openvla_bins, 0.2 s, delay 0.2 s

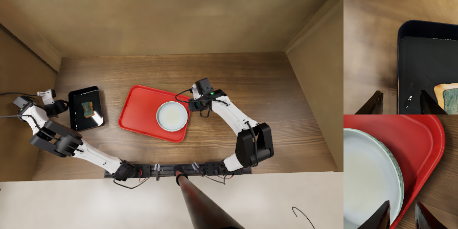R 108 -41 858, -33 13 93, 93 -10 35, 23. L -618 -58 881, 1 -30 95, 94 -33 -12, 35. Camera 896, 0 -31 -95

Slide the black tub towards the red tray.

128 128 128 128 128 128 67 128 128 130 128 128 128 93
